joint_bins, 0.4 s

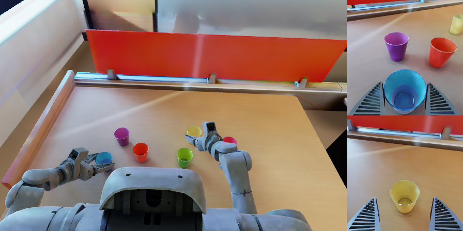R joints -57 -9 -6 -132 7 -73 4, 565 -145 115, 74 20 -64, 26 -97 0, 109. L joints 87 28 -24 -127 -11 39 -41, 429 294 69, 66 -39 -64, -50 -87 1, 87. Camera -84 -17 959, 68 0 -74, 3 -100 3

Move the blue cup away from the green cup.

136 130 123 151 127 143 127 230 130 128 127 127 128 127 128 231
